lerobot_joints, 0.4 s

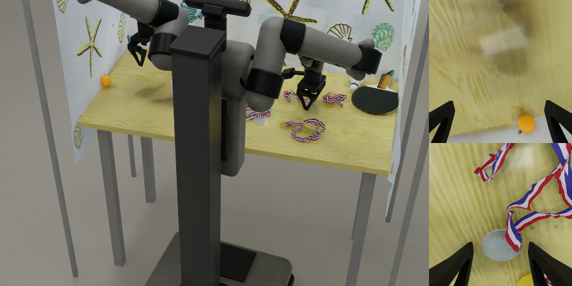R joints -53 60 -70 -121 -1 57 -57, 419 -196 13, -1 0 -100, 99 -13 -1, 55. L joints -34 127 -41 -142 7 -1 -55, 319 353 134, 0 0 -100, -98 18 0, 89. Torso joints 509. Base. Camera -1504 -576 1332, 74 28 -61, 35 -94 0
{"right_j1.pos": -52.7, "right_j2.pos": 60.4, "right_j3.pos": -69.5, "right_j4.pos": -121.3, "right_j5.pos": -1.3, "right_j6.pos": 56.7, "right_j7.pos": -56.7, "right_grip.pos": 61, "left_j1.pos": -34.3, "left_j2.pos": 126.6, "left_j3.pos": -41.2, "left_j4.pos": -142.3, "left_j5.pos": 7.2, "left_j6.pos": -0.6, "left_j7.pos": -55.5, "left_grip.pos": 99, "t1.pos": 509.2, "forward.pos": 0.0, "left.pos": 0.0, "turn_left.pos": 0.0}

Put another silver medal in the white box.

{"right_j1.pos": -52.6, "right_j2.pos": 60.3, "right_j3.pos": -69.5, "right_j4.pos": -121.2, "right_j5.pos": -1.3, "right_j6.pos": 56.6, "right_j7.pos": -56.6, "right_grip.pos": 59, "left_j1.pos": -34.3, "left_j2.pos": 126.6, "left_j3.pos": -41.2, "left_j4.pos": -142.3, "left_j5.pos": 7.2, "left_j6.pos": -0.6, "left_j7.pos": -55.5, "left_grip.pos": 99, "t1.pos": 509.2, "forward.pos": -0.1, "left.pos": 0.2, "turn_left.pos": 0.0}
